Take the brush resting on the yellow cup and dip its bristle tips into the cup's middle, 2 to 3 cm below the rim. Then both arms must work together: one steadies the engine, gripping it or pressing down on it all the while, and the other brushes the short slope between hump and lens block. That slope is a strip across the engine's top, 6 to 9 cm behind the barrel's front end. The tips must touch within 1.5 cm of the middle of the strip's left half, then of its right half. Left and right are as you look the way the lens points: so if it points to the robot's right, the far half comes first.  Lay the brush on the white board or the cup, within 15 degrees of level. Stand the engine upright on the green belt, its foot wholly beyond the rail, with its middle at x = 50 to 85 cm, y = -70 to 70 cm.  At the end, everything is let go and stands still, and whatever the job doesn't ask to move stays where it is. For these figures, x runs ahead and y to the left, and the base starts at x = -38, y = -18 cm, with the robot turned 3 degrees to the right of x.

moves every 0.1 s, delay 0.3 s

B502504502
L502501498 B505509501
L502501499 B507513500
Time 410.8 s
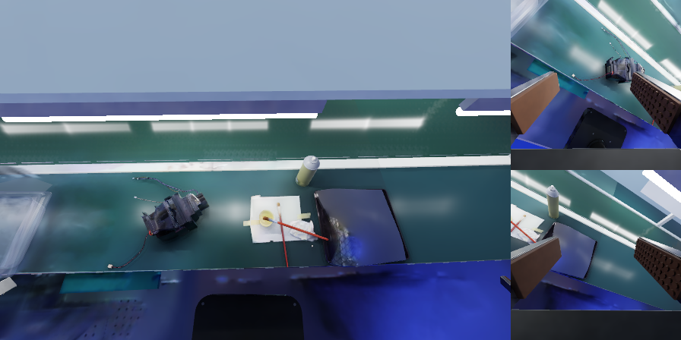C562 R628602259501562578589463528076 L378618249501582557581466547076 E500548

B510516500
B510517500
B511517500
B511517500
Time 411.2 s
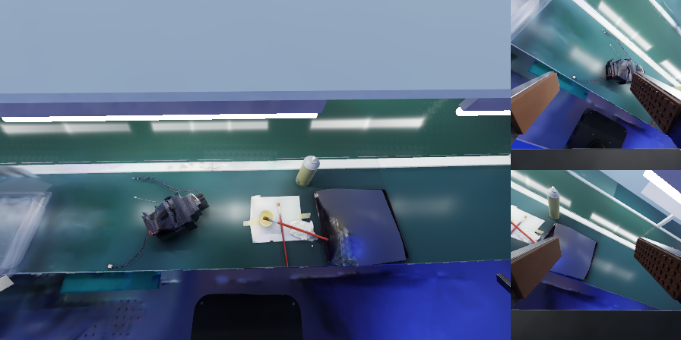C562 R625602261501562578589463528076 L375618250501582557581466548076 E500548

B511516500
B511516500
B510516500
B510517500
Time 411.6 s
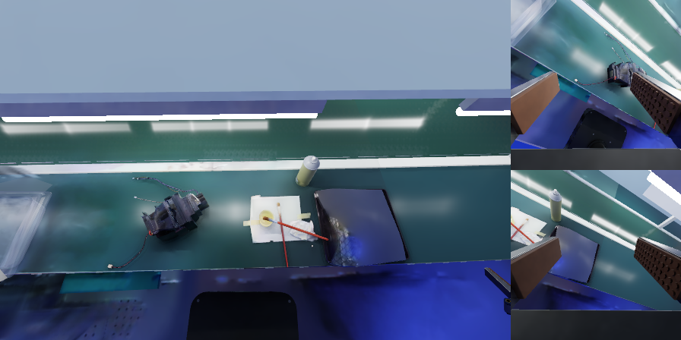C562 R621602263501562578589463528076 L371618252501582557581466547076 E500548

B510517500
B510517500
B511517500
B511517500
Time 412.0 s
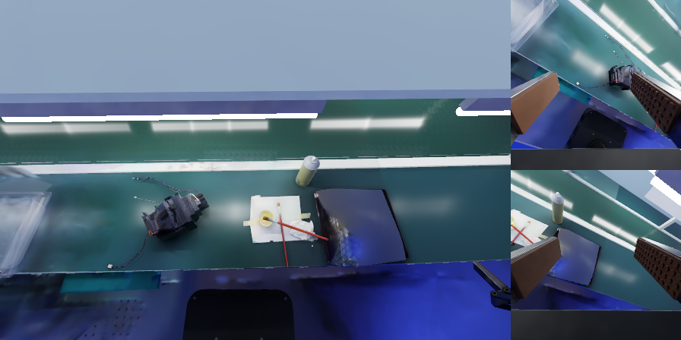C562 R616602266501562578589463528076 L367618255501582557581466547076 E500548

B511517500
B511517500
B510516500
B510516500
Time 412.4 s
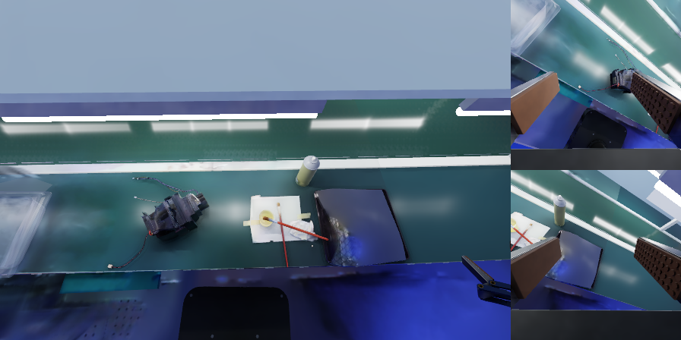C562 R612602268501562578589463528076 L362618258501582557581466547076 E500548

B510516500
B511517500
B511517500
B511517500
